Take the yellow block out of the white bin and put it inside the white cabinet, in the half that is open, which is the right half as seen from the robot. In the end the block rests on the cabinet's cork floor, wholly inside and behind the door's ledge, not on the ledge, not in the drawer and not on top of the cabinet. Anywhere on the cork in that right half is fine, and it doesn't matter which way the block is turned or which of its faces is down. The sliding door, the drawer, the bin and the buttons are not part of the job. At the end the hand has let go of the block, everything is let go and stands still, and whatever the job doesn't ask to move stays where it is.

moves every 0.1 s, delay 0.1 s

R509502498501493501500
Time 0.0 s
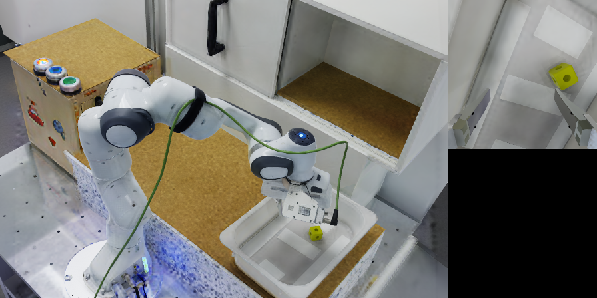C542 R569781493511599506594491468080e452675484

R519503496503486502500
R528505494504480504500
R536505492504477505500
R531503495502483504500
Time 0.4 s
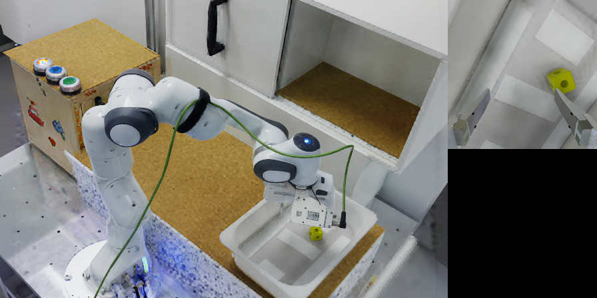C542 R571782492509599510598494480080e455676485

R531503497501484503500
R527503498502485503500
R525502498503485503500
R519500496502489503500
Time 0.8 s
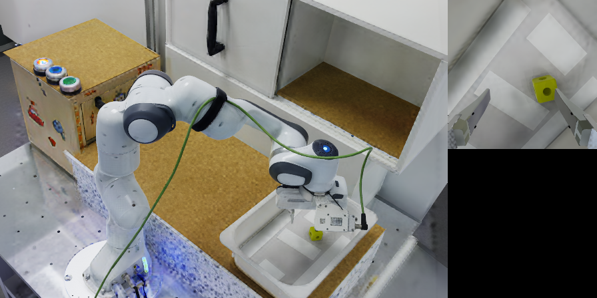C542 R579784491504599513600497497080e465678490

R518500495502491502500
R516500496502492502500
R515500497502492502500
R514500498502492502500
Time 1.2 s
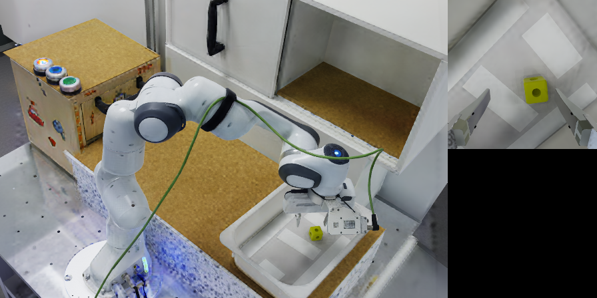C542 R582785490501599514600498507080e471680492

R515501498503492502500
R515501499503492502500
R513500499502494502500
R511499499502496501500
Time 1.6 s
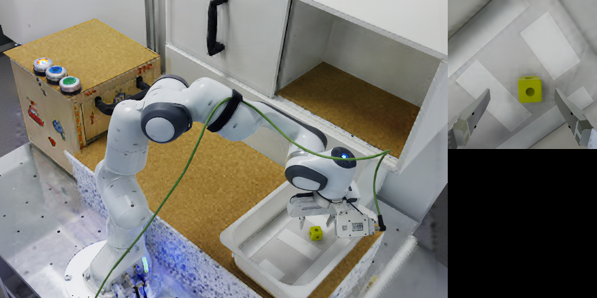C542 R585786489498599515599500514080e474682494

R508498501502498501500
R506497502
R505496502
R505495502
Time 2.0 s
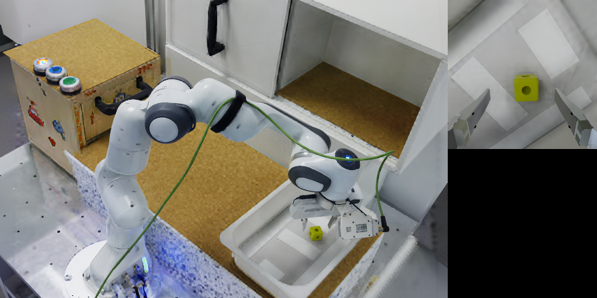C542 R586787489497599515599501516080e476683494

R504496501
R503498500
hold
hold
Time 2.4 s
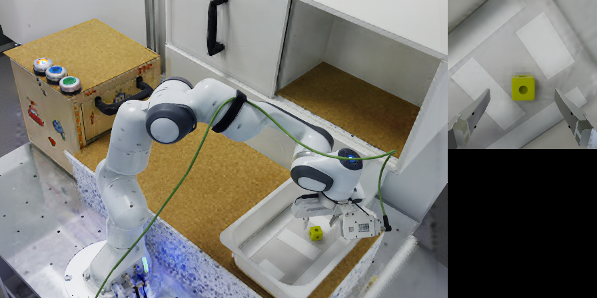C542 R587786489497598517599500517080e477683494

hold
hold
hold
hold
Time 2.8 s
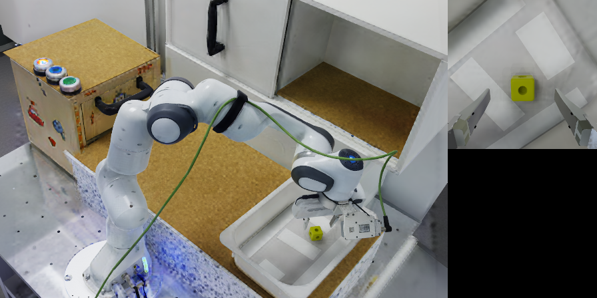C542 R587786489496598517599501517080e478684495

hold
R500512500
R500524500
R500530500
R500532499
R499526499
R498519499
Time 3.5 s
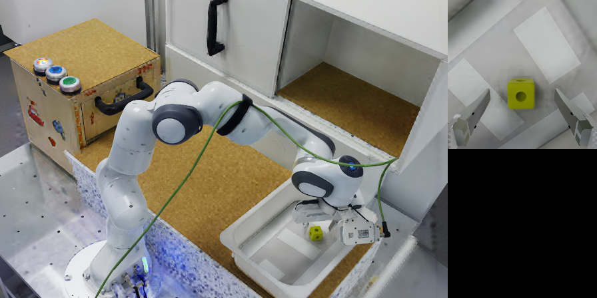C542 R588793489495598517599502517080e481686496

R498511499500500498460
R497505499500500498460
R497503499500500498460
R497502500500500498460
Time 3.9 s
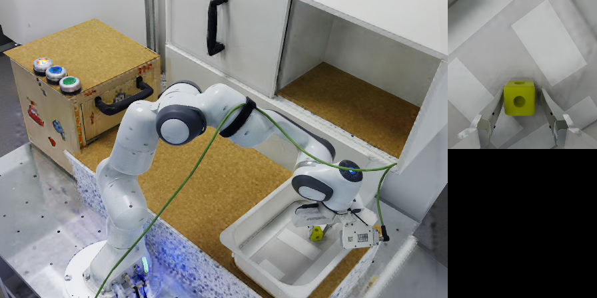C542 R588796489495598517598502517039e483687497

R497502500500500498467
R497502500500500498468
R496502500500500498468
R496502500
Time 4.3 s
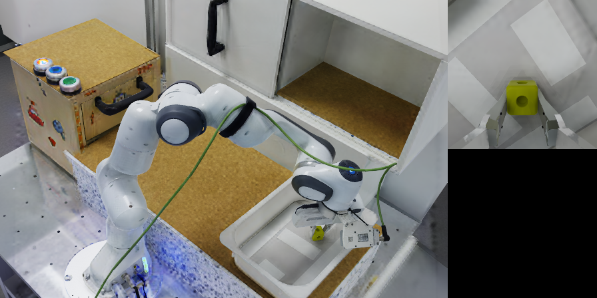C542 R588796489495598517598502517033e482687496

R495478500
R495454500
R496431503
R496414506
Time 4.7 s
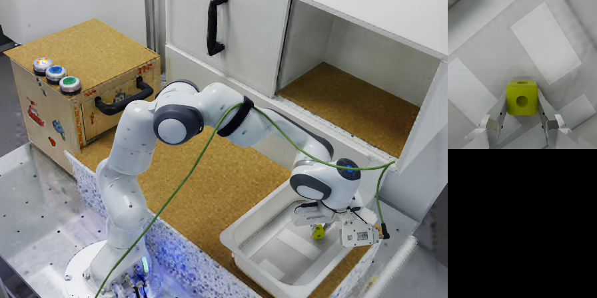C542 R588793489498598518598499518033e480685495

R497429504
R499430509497501502490
R501433514496502503490
R501451511496502503490
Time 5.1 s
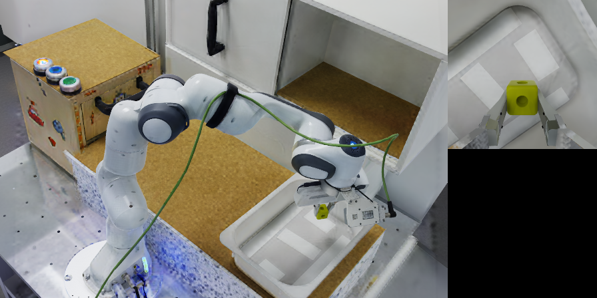C542 R588772492499598521598497518033e473681492

R502466507496501503490
R500482500495501503490
R498491496495502504490
R498493495495502504490
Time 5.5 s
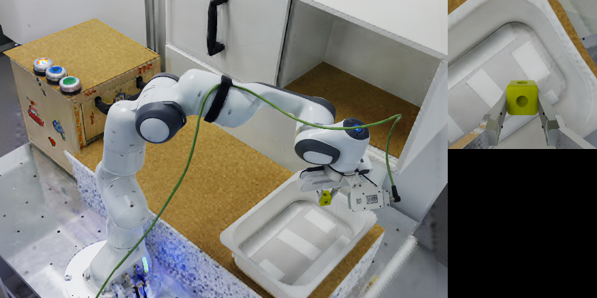C542 R589763496500598521598496519033e471680492

R498493496495502504490
R500493497496501502490
R502494499
R503497499
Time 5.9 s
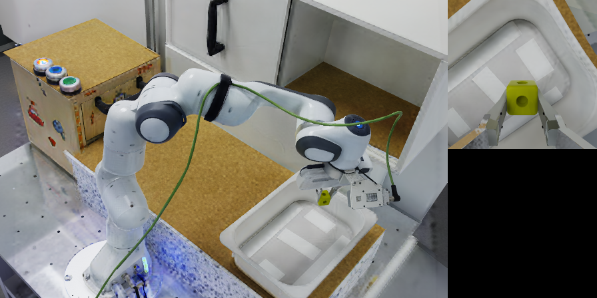C542 R588762495497598518598500518033e471680492

R502500498
R502502498
R502503498
R501503499
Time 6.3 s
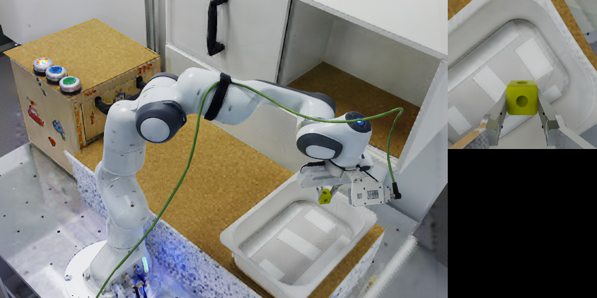C542 R588761495497599517599500517033e471681492

R501502500
hold
hold
hold
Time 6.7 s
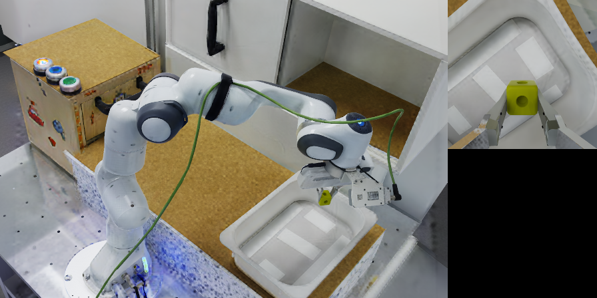C542 R588762494497599516599500517033e472681493

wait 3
R502486511504507499490
R505472523507515498490
R507460535509522498490
R506452542511525497490
R505451546513525497490
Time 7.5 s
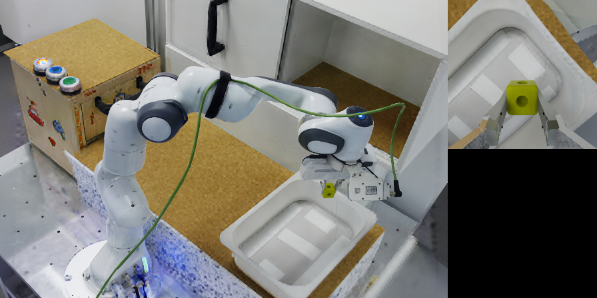C542 R591756499501598519600498504033e471681493

R505452548514526497490
R508456549514526497490
R511461550514526496490
R514467549513525496490
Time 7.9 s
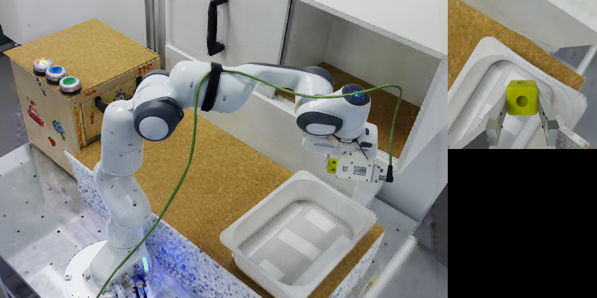C542 R595743512510596528597496478033e468680493

R515473548512524497490
R511479539511519498490
R513482538511519498490
R517484539511520497490
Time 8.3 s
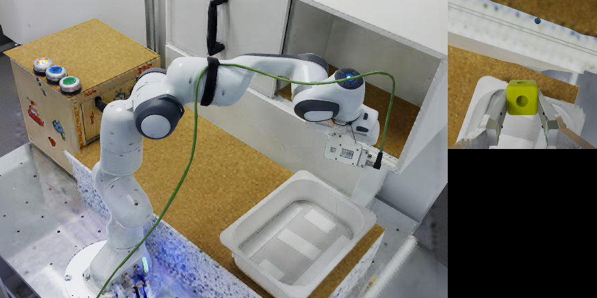C542 R600736525520593532590496457033e467679495

R516487534510518498490
R519491538510517498490
R523494540509517498490
R524496537508516498490
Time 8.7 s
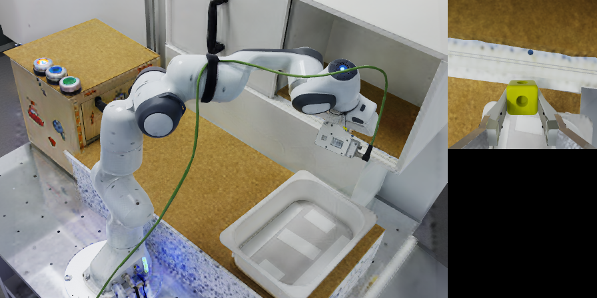C542 R604732535528589535581497442033e468680497

R527498540506511499490
R529499542505507499490
R532499543504504499490
R528499534503503499490
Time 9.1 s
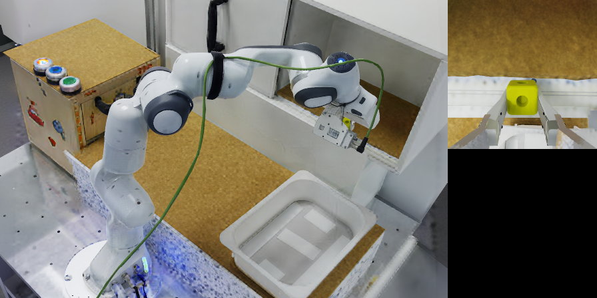C542 R609732546532588535575499434033e472682501

R528502535503502500490
R529504536503502500490
R522503528504502501490
R518506523503502501490
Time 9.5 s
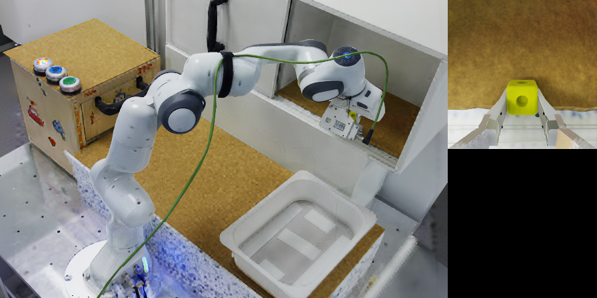C542 R617733556534588535575498434032e479686507

R515509517503502501490
R511509511504502501490
R508508508504502501490
R506505505504502501527
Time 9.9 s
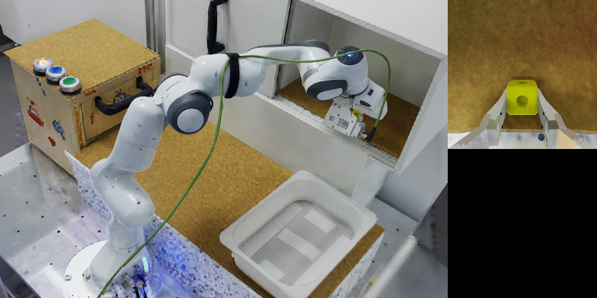C542 R620735561534588534575497434032e483690511

R505505504504502501527
R505505503504502501523
R504502503504502501505
R504500503504502501500
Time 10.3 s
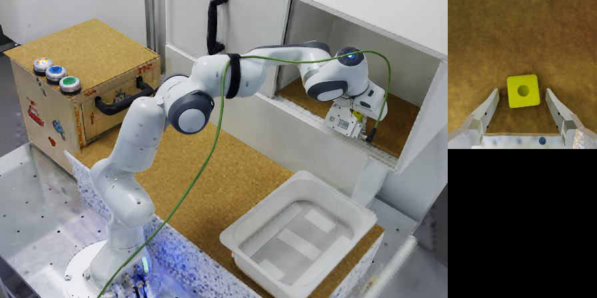C542 R620737561533588534575497434059e483690511

R504498503504502501500
R504498502504502500500
R493488490503501500520
R482478479501501500520
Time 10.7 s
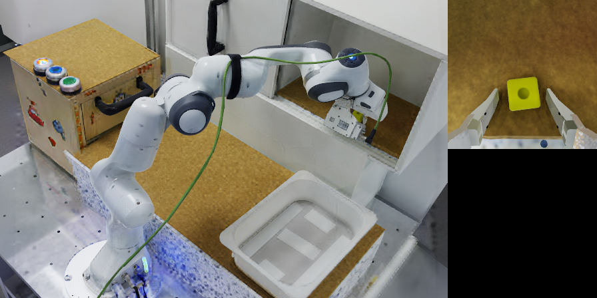C542 R621737562533587536574500433064e483690511

R467468474501500500510
R452462472
R438463472
R430467473498499502500
